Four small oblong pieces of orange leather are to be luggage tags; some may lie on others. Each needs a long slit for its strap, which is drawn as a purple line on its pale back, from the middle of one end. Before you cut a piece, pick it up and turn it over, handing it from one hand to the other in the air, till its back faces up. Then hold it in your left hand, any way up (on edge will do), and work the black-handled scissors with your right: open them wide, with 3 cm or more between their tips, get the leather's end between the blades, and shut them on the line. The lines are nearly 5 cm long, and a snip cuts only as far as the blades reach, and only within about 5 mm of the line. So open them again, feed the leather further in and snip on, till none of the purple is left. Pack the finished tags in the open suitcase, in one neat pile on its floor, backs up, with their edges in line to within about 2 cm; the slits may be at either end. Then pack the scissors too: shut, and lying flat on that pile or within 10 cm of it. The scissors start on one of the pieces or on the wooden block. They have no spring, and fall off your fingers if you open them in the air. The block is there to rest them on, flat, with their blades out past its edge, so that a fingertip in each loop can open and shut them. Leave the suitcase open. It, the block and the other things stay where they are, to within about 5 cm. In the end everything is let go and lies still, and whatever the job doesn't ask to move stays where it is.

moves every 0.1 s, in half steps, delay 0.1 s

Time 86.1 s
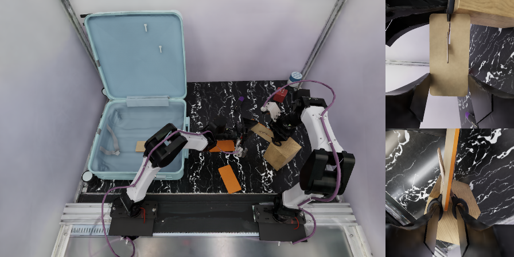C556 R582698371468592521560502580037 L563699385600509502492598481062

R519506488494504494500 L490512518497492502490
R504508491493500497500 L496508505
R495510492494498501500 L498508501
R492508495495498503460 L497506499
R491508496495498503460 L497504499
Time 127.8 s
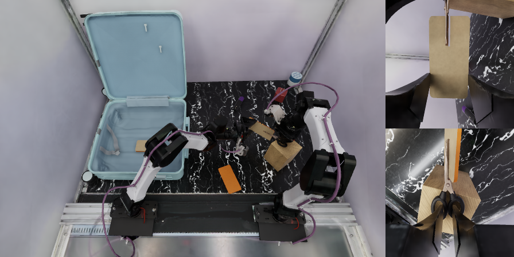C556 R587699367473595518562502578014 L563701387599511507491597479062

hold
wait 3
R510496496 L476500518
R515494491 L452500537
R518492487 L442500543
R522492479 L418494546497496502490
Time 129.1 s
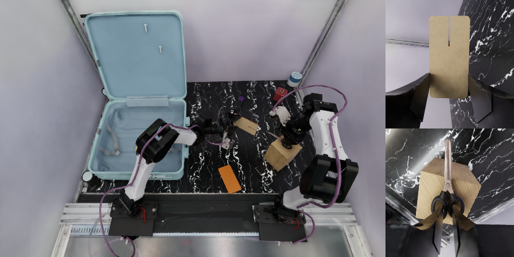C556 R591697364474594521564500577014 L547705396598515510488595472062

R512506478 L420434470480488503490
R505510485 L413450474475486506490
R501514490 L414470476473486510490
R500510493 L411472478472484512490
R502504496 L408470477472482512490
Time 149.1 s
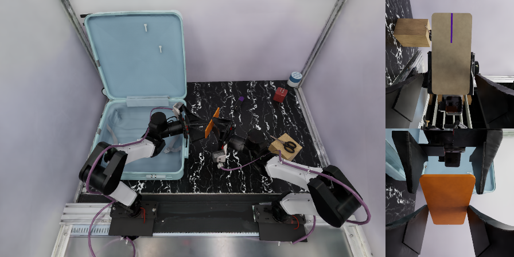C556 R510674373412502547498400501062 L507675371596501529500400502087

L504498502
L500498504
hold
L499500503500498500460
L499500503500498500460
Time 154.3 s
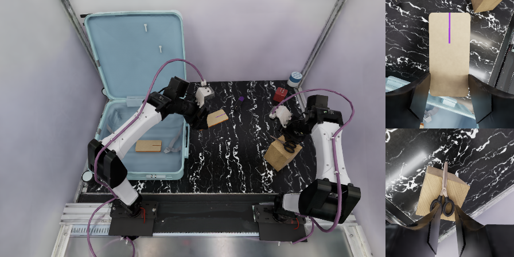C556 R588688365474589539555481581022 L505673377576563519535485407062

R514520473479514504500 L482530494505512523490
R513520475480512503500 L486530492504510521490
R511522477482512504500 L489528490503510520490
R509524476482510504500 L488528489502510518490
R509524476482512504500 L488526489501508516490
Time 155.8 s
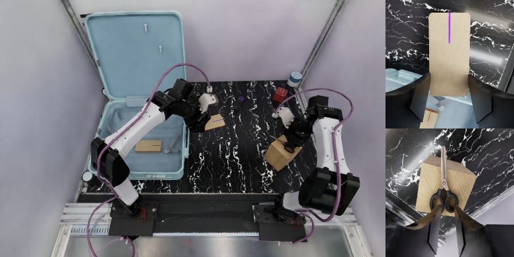C556 R592693362477593530563491577022 L502678377566573519529499404062

R496504490
hold
hold
hold
hold
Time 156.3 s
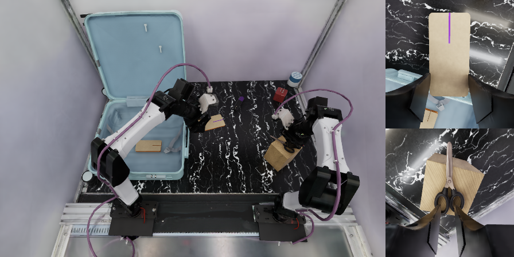C556 R592694360477593527564494577022 L502678377566573519529499404062

R499498503
R499498503
hold
R499498503
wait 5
R502498503
hold
R505502504498498501500
R505508504497496502500
R505508504495496503500
R506514506492496503500
R506516506490496504500
R503518505490496504500
R503518505490496504500
R503516505492496503500
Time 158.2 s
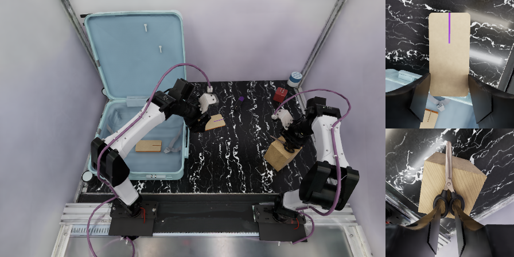C556 R592697361475594523564498577022 L502677377566572519529499404062

R503518505490496504500
R503518505490496504500
R503520505490496504500
R503520505490496504500
R500500500500500500500
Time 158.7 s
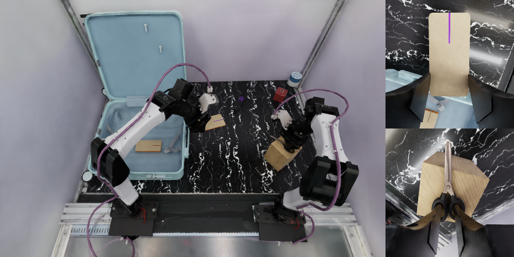C556 R592699361474595519564502577022 L502677377566572519529499404062

hold
R500498500
hold
R500500500500500500478
R500500500500500500478
R500500500500500500485
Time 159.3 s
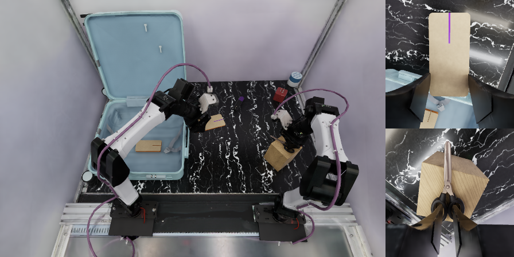C556 R592699361475595519564502577016 L502677377566572519529499404062

R500500500500500500485
R500500500500500500485
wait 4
R494490506500498500490 L515508512514508496490
R490482511 L532516525528516492490
R481482519501496502490 L547526534540524489490
R473482529501494502490 L552532538548528489490
R468486536501494502490 L554526544554530488490
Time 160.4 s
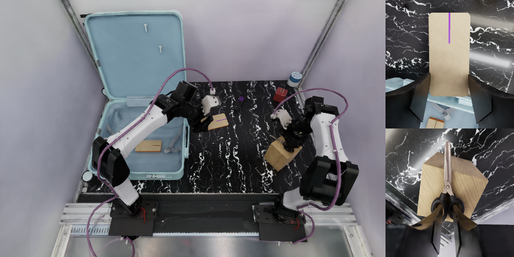C556 R591698362475595520563501577016 L507680379570568521523507403062

R466492540501494502490 L558518551557530486490
R477504531 L559516553559530485490
R488510526 L560520552559530485490
R498502523 L562526551557530486490
R499498517 L565526547557532486490
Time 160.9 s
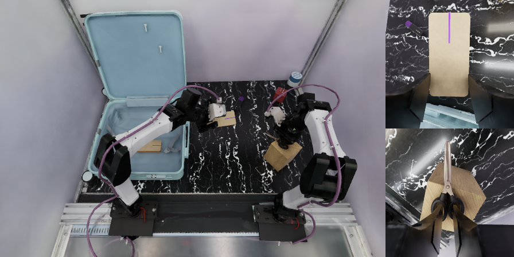C556 R587698365473595519561501579016 L516685387578556528510534406062

R497500511500500500534 L565524544559534485490
R499500510498500501534 L564520543559534485490
R499500510498498501531 L562518539559534485490
R499500510 L563516536559534485490
R499498510 L561516533560534484490
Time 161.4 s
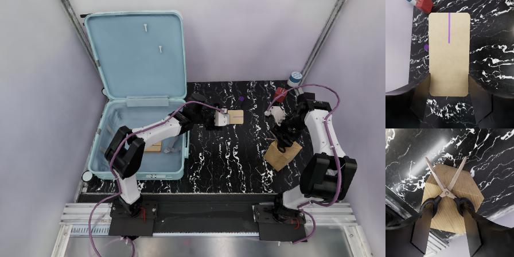C556 R587698366474594519561501579049 L526691395585543529499557418062

R499496510 L561518530560534484490
R498494508 L559518522559534485490
R498496504 L558518518559534485490
R497498502 L555512506560534484490
L557506497562534483490
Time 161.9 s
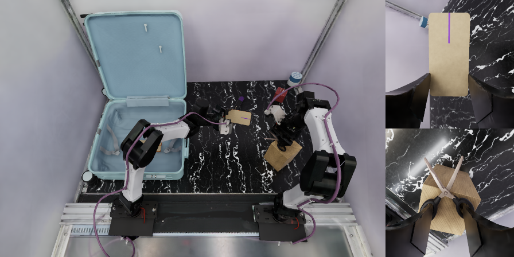C556 R587699367473595519561502579049 L537699401593528523490580441062

L560498479563534480490
L562496466563534480490
L564488455552528482490
L562482452538520486490
L555476456529512489490
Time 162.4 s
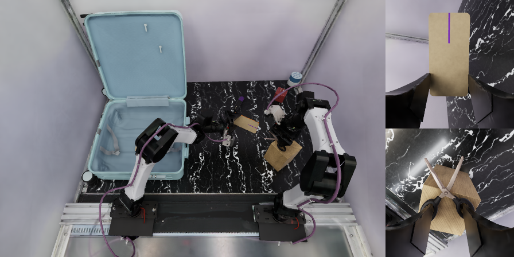C556 R587698367473595519561502579049 L548705397598516512488594468062

L538472474521506492490
L527480486515502493490
L518492496510496496490
L517502497506496499490
L517504494504496500490
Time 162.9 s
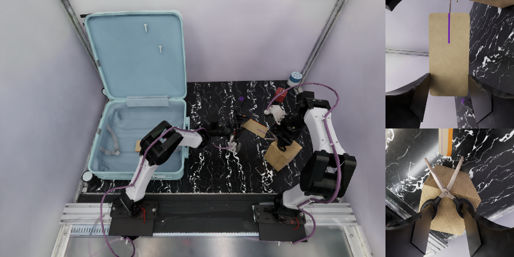C556 R587698367473595519561502579049 L555701391599511506491597477062

L517502494
L514502496504496500490
L512502497504494500490
L511504498503494501490
L508504502503496501490
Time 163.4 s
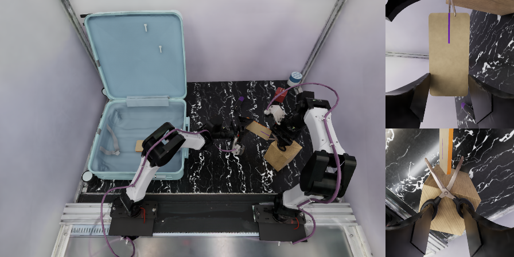C556 R587698367473595519561502579049 L559701388599511506491597478062

L505504504
L501504509
L498508508
L498508508
L496508509
L498508508
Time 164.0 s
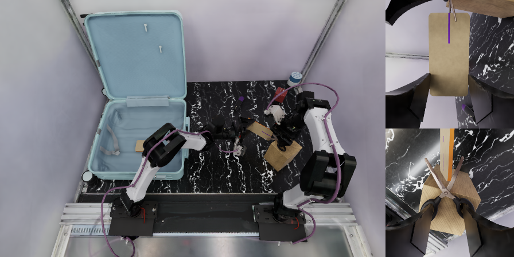C556 R587698367473595519561502579049 L560701387599510507491597478062

L497504507
L499500506
L499498503
L499496503
hold
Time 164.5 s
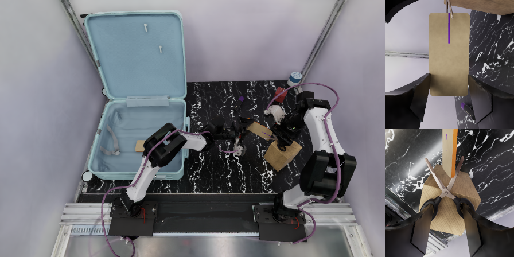C556 R587698367473595519561502579049 L560702388599511508491597478062

hold
R500498500500502500460
R500498500500500500460
R500500500502500499462
R506500499501502497472 L497502502
R514502496500504496472 L490506514
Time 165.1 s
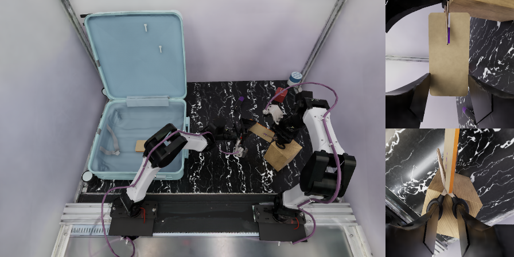C556 R584698368470593519559503581029 L562700384599510504491598480062

R520502495497506492472 L483510525498490504490
R530504491496508486521 L483514529498488504490
R531504490496508486523 L488516526496488505490
R531504490496506486522 L490516522496488505490
R515502493499504494500 L496514509498494504490
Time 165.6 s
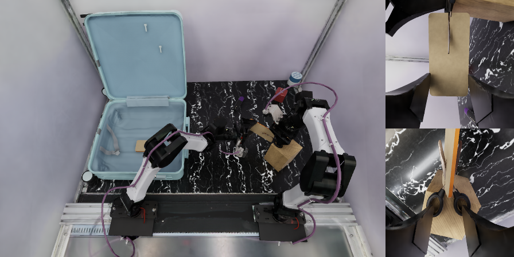C556 R584698368470594519559502581046 L562700385599509505492598481062

L507512489
R493500500 L511510479497504502490
R490500499 L512510478497506502490
R490500499500498504460 L511510477497506502490
R491500501500498504460 L511510477497506502490
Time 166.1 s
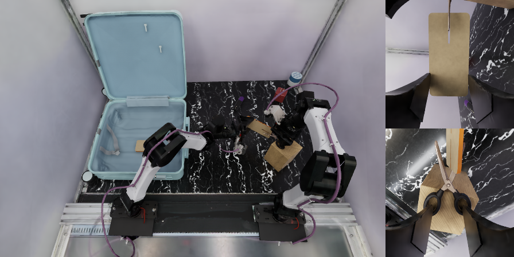C556 R587698367475595519561501579043 L560700389599510511493598480062

R493500500500498504462 L511508479497506502490
R493500500502498503486 L506508487
R493500500502498503487 L501506494
R493500500500498504487
R493500500
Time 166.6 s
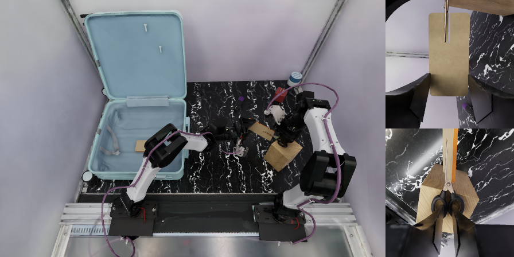C556 R587698367475595519561501579014 L562701387599511509491598480062

R494500501
R493500500
R494500501
R496500500
R496500500
R496500500
R496500500
R496500500
R496500500
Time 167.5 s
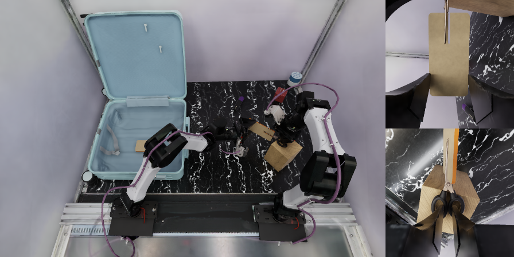C556 R587698367474595519561501579014 L562701387599511509491597479062

hold
hold
hold
hold
hold
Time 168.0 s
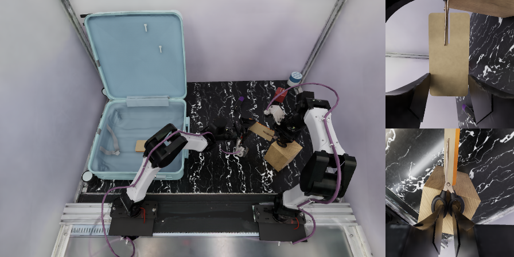C556 R586698367473594519561502580014 L562701386599511508491597479062

hold
L476502518
L452502537
L428502552
R506500501 L435500550
R507502500 L423486536495492503490
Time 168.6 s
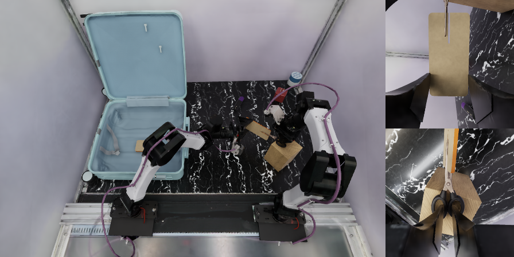C556 R585698367471594519560502580014 L557702390599510506491597478062

R507502500 L419470517490488506490
R507502500499502494490 L409454502485488507490
R509504499499502494490 L431446503489490502490
R509504499499502494490 L434422501490488499490
R511504498499502494490 L434416489489486497490
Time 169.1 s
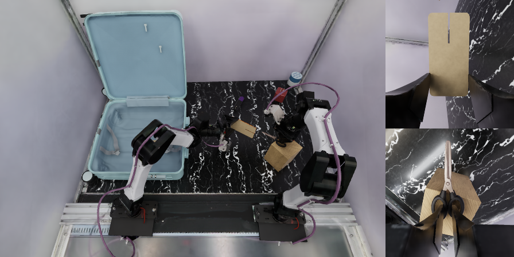C556 R585698367471594519560502580013 L542705393598518511487594468062

R509504499499502494490 L420420477482484502490
R509504499499502494490 L435424486488486500490
R507504500 L430424494487482501490
R507504500 L424434495483480503490
R507502500 L409446486476478508490
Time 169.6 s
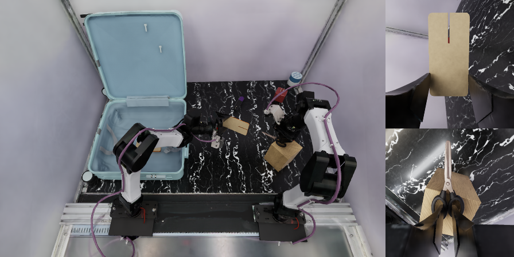C556 R585698367471594519560502580013 L531695390597521515487590458062

R507502500 L425448490483482506490
R504486500 L424448491484482505490
R501468497 L422460487481482507490
R496452498498500497490 L407468483475480509490
R493450500 L423468486481484507490
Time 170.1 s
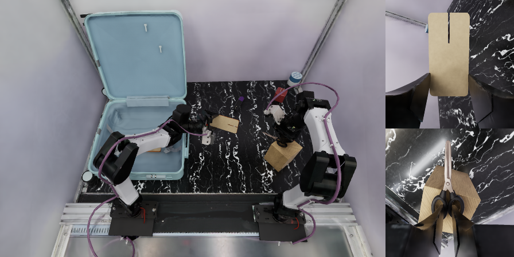C556 R587697367474595518561501579013 L518689387594528520487583446062

R469458503503494505490 L421468486480484505490
R448472497501490509490 L417478483476486508490
R433478494500486512490 L403484480473486510490
R442478498502490511490 L422480480480490505490
R442476498505492511490 L426482475480492505490
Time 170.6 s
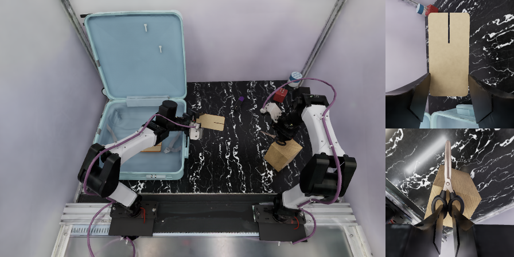C556 R582693366475595516557501582013 L502686387589536526489574433062

R439474500507492512490 L426488475477494505490
R429474499507488512490 L413492477474492507490
R441474499507490512490 L428482483482494504490
R440472497508492514490 L430476482485498502490
R438472499508492514490 L432474481487500501490
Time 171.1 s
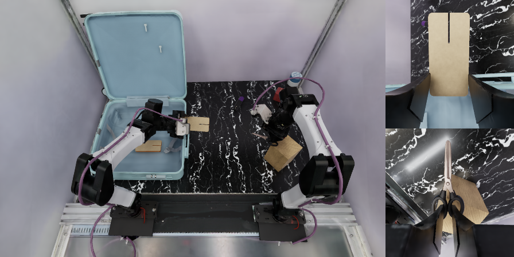C556 R574693365473595513551503586013 L486688385585546527493560420062

R426472499509488515490 L418476482485500502490
R436472500509490515490 L434474485489500502490
R437472501509490515490 L438474480489502502490
R436470502512492516490 L438480475487504501490
R422470504513488518490 L421486476483502503490
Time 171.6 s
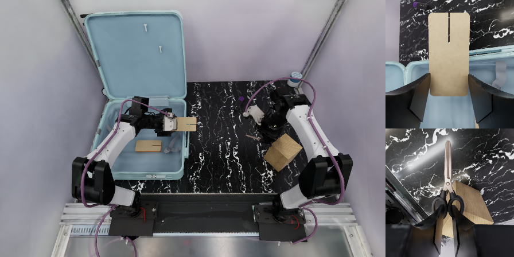C556 R567693364472595510546504589013 L473689385582551526496550414062

R432470504513490518490 L436488481487502501490
R433470506512490519490 L440496476482504502490
R432470504512490519490 L440502471478506502490
R422470504510488520490 L426498475476502503490
R430470506510490520490 L441494480484502501490
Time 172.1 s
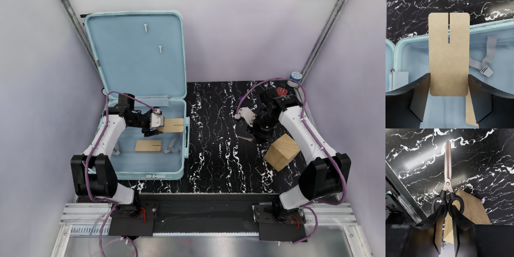C556 R557692363470595509539503592013 L457690384578558523499538408062

R429468507510490520490 L445504473481504500490
R427468508510490520490 L446512470478506502490
R416466509510486520490 L432518474473502502490
R426468510510490520490 L444512478480502503490
R427470512508490521490 L451526474480504505490
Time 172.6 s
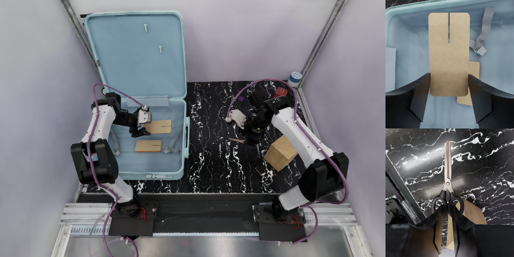C556 R548691362468594509532502595013 L443694385576562518502525403062

R425476511505490520490 L455538474476506508490
R416474509505486520490 L447552479473506510490
R424474510505488520490 L453542482479504508490
R424474510505488520490 L461546482480506510490
R423472508504488521490 L468550482482508509490
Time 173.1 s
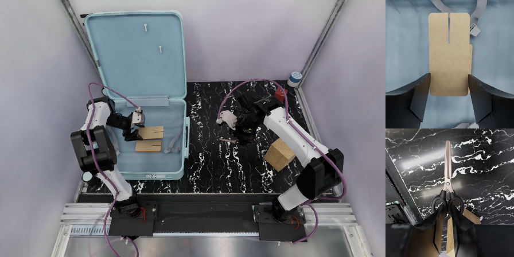C556 R540691361466594508526502596013 L433704383574567509502511401062

R415472508504486521490 L466560483477508509490
R424474507504488521490 L471554483481506507490
R430474506504490521490 L477546486488506507490
R436472507504492521490 L486534490496506505490
R436470507504492521490 L492534491498506504490
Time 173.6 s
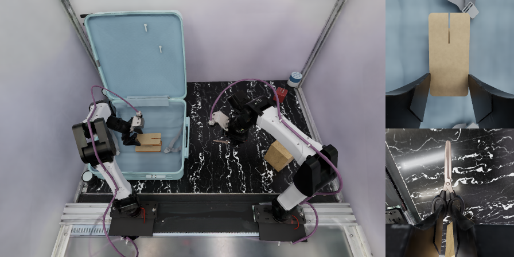C556 R532691361464593506521502598013 L429715383571570501500500400062

R438472506504492521490 L496538486497504502490
R442474505503492520490 L497534483
R447474505503492520490 L498524485
R449474506503492520490 L497520488
R451474505503492520490 L496518486
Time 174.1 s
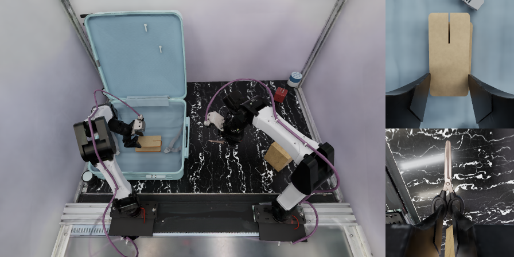C556 R528690361463593505518501598013 L428721383570571500500501400062

R451474505503492520490 L497520483494504499490
R451472505503492520490 L497520483493504500490
R454472505503494520490 L498514482494504499490
R458474505503494520490 L499506484
R461474505503496520490 L500500481
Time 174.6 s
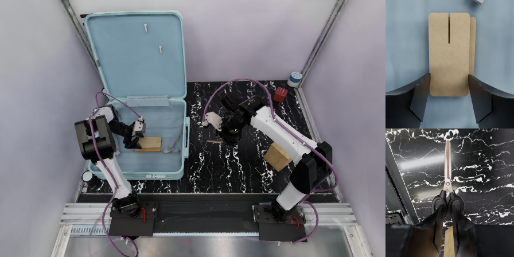C556 R526690361463593505516501599013 L428725383570571500500500400062

R461474505502496518490 L500498481
R463474504502496518490 L500498481
R464478503502496518490 L500498481
R475486501501496513490 L501496483
R487494498498498508490 L502496485
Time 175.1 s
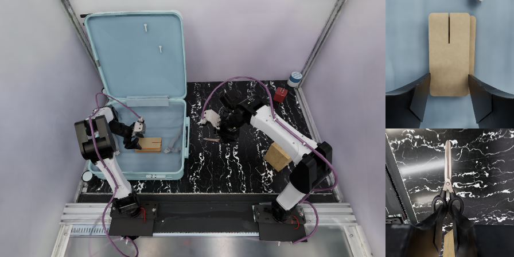C556 R522688362457590506515501599013 L427725383570571500499501400062

R494496499 L503496486
L502496492
L501496494
R504502500 L500496500
R504502500
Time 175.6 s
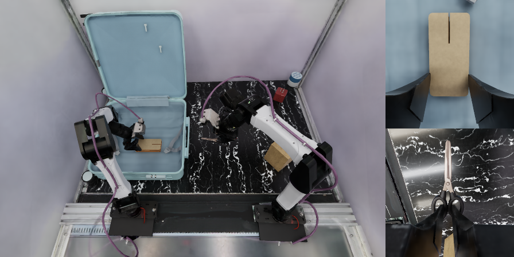C556 R520687362454589505514502599013 L428725381571570497498498400062

R504502500
R504502500 L499498503
R504502500 L499498503
R504502500
R504502500
R504502500
R504502500
R504502500
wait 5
L499498503501500502526
L499498503501500502526
L499498503501500502525
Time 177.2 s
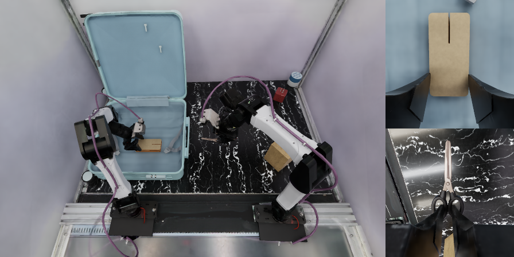C556 R521687362454589505514502599013 L428725381571570497498498400073

hold
hold
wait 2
L498472501500496500500
L498440501500494500500
L498424501502492499500
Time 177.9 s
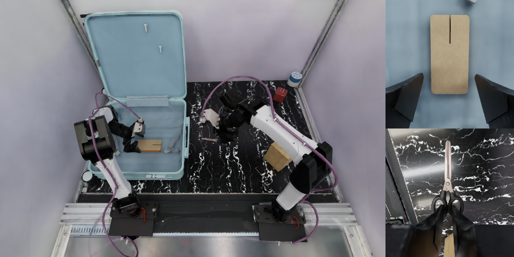C556 R521687361455589505514502599013 L427724381570571498498499400087

R469502496 L498418504501484497500
R440504490500496500490 L499430498499476494500
R417504488 L500442496494470490500
R400500491 L500446500497466488500
R397496498506500506490 L503444505498464485500
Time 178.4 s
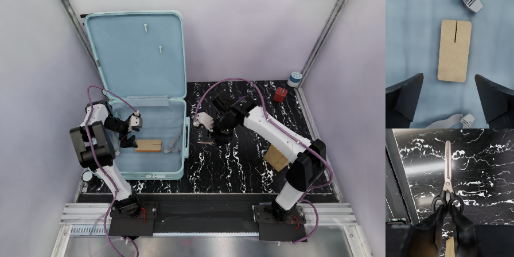C556 R514689359457590501511504599013 L425712382568573507508502400087

R401492503507504507490 L506446506499466484500
R398492502507504507490 L505448508499466484500
R395492502505504508490 L505452511502464485500
R395492502505504508490 L503454512502464485500
R394492500505502508490 L501452513504464483500
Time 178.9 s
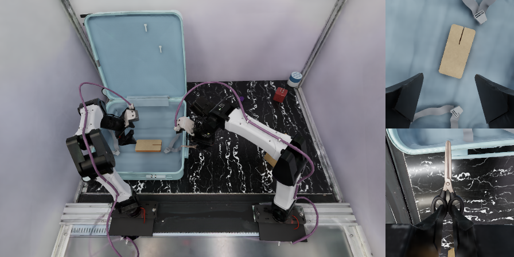C556 R497690356457590501508503600013 L424702382567571521528502404087

R395492497505502508490 L500450514504464483500
R396492496505502508490 L499454517504466483500
R400498494504502507490 L498456515504466483500
R401504493503502505490 L498456515504466483500
R409510493 L495458515505468485500
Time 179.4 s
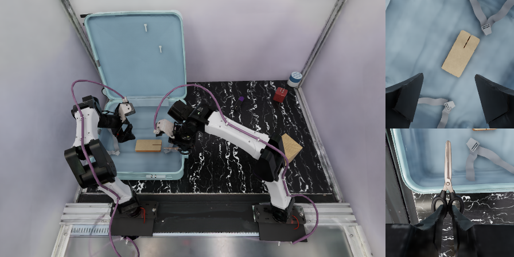C556 R478691355455589502506501600013 L422693383563569536547502412087

R418526497501502502490 L492456517505466485500
R426542501501500502490 L489454516505466485500
R433550506 L487458517505468485500
R440558514500500504490 L484458517506468487500
R439562519501500506490 L483458518507468489500
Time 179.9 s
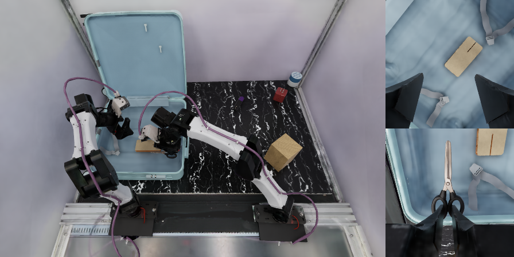C556 R464700355456590500504502600013 L420685383557566549565501424087

R440560521504498510490 L480456517507468489500
R435562524506498513490 L476456518508468490500
R433562525506496513490 L472458520506468491500
R432556523507496515490 L470460521506468494500
R443540519506496513490 L475468520508476497500
